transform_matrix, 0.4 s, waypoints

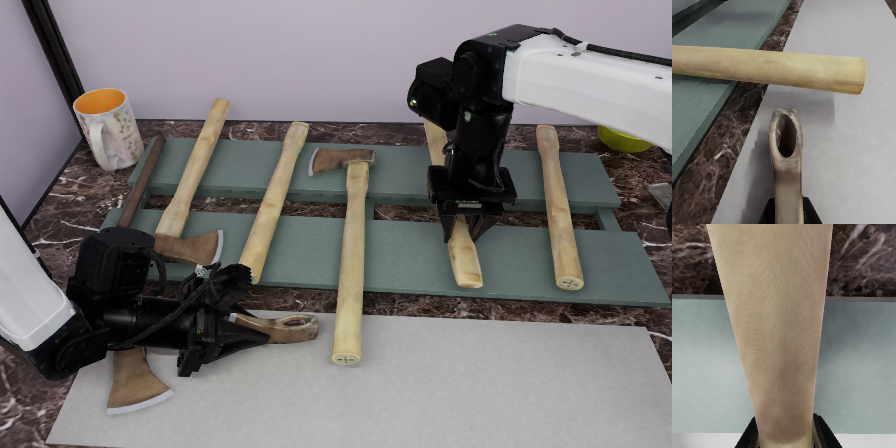R 362 -112 76, -6 0 -100, -1 -100 0, 31. L 224 148 30, 20 -89 -42, -98 -21 -3, 13. Camera -120 30 562, 71 4 -70, 5 -100 -1
right matrix: 0.998 -0.007 -0.062 0.362 -0.007 -1.000 -0.001 -0.112 -0.062 0.002 -0.998 0.076; gripper: 0.031
left matrix: 0.060 -0.978 0.201 0.224 -0.415 -0.207 -0.886 0.148 0.908 -0.030 -0.418 0.030; gripper: 0.013

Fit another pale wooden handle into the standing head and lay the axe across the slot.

right matrix: 0.965 0.086 0.248 0.365 0.070 -0.995 0.074 -0.037 0.254 -0.054 -0.966 0.119; gripper: 0.000
left matrix: 0.078 -0.978 0.192 0.221 -0.419 -0.207 -0.884 0.149 0.905 -0.012 -0.426 0.027; gripper: 0.000
